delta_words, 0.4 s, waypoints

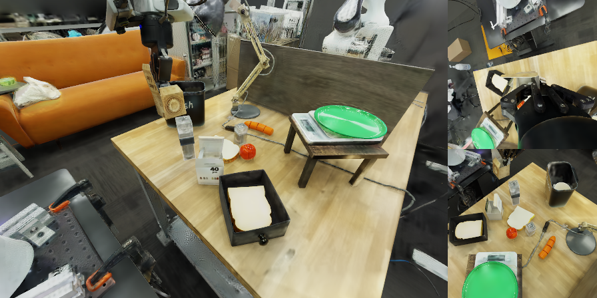R -162 197 470, 0 93 -38, -54 32 78, 7. Camera 445, 0 63 77, 100 -1 0

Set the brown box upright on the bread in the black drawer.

R right 79 down 2 near 64 tipaway 1 cw 9 tipleft 1 open 1
